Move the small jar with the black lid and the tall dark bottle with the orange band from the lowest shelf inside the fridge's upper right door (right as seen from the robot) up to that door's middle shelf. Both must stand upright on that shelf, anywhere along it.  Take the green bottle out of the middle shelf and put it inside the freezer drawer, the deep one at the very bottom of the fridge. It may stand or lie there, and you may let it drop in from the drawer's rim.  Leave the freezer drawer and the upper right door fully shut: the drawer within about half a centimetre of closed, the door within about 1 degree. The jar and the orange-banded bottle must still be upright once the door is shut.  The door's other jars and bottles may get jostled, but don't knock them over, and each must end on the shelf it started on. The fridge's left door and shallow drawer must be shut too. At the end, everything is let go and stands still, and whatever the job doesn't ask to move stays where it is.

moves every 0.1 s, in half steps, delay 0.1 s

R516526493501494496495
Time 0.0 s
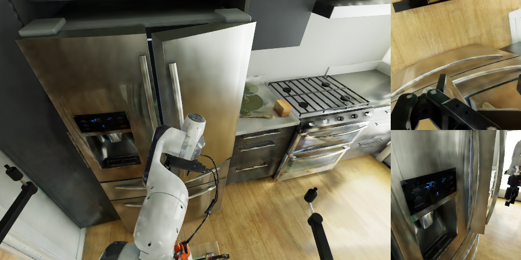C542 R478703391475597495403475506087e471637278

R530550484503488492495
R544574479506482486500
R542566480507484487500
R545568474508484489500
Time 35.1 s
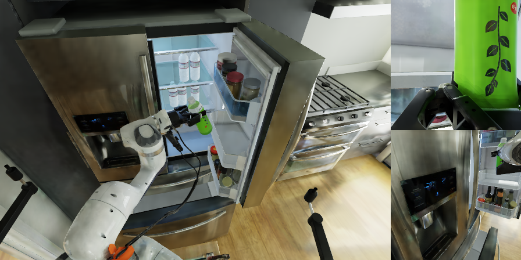C542 R508630426586501552449515585060e440642275

R496480470
R496486476
R497496486
R501502496
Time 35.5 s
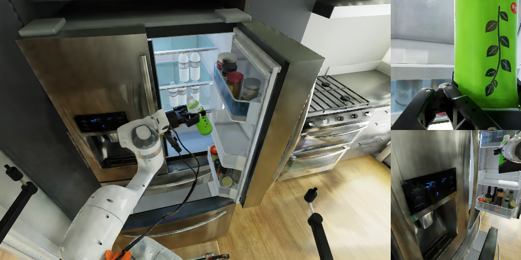C542 R507627421587499550451515586060e439643273

R503504503
R503504506
R501502507
R501500507
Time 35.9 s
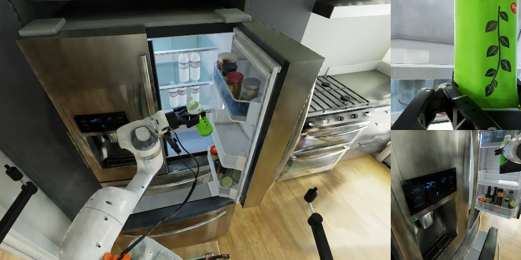C542 R507628421587500550451515586060e439644272

R501498507
R483524506497500503490
R466548503494500503490
R449570500492500503490
R452560497493500501490
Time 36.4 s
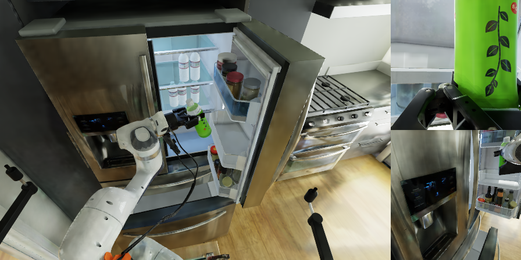C542 R505633422586502550450517585060e439644272

R450562490493500501490
R450562485
R446570480496502501490
R455556480
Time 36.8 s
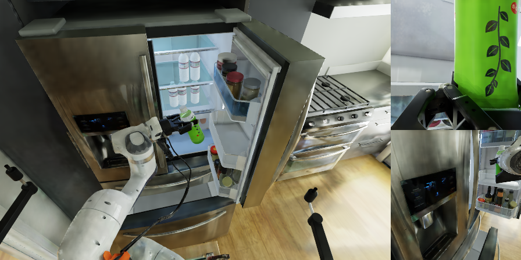C542 R497643423586507551449520583060e439644271

R455558478499502501490
R455560478499502501490
R449568478
R459554479500504500490
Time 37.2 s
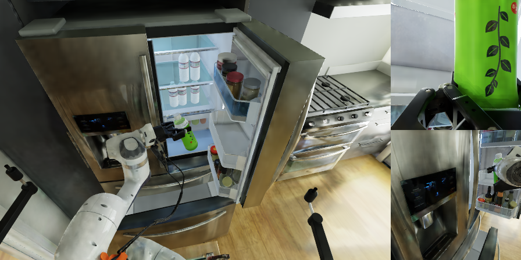C542 R490653422585510551448523582060e439645269

R459556479501502501490
R458558477
R453566476501502501490
R463552477
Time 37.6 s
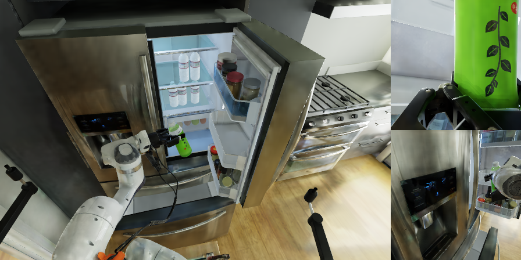C542 R483663421585513552447524581060e438646268

R463556475503502500490
R463558475
R457568475504500501490
R466554477
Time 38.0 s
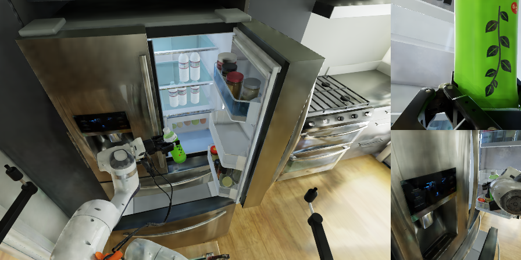C542 R476673419584515553445525580060e438647267

R466556477
R466558475506502500490
R460568475504500501490
R470554479
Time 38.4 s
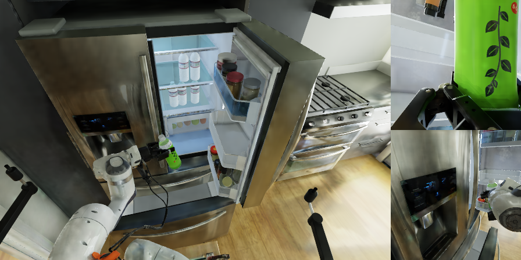C542 R470683417582516554443524579060e437647267

R469558480
R469562480506502500490
R462572479504500501490
R470558482
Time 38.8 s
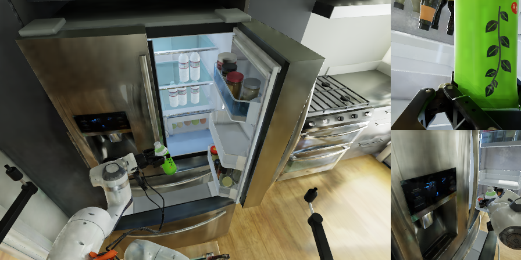C542 R464693415581518556441524577060e437647267

R470560482504500501490
R469562480507500501490
R465572479507500501490
R473558482507502501490
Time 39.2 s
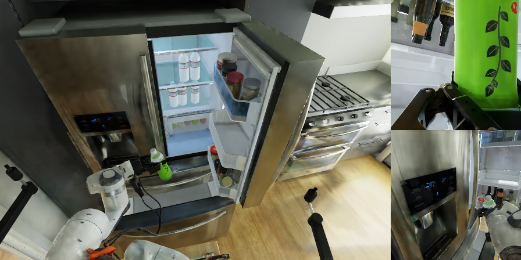C542 R457703413579519558439523576060e437647268

R473560482507502501490e499490521
R473562482507502501490
R466572480506500503490
R474558483
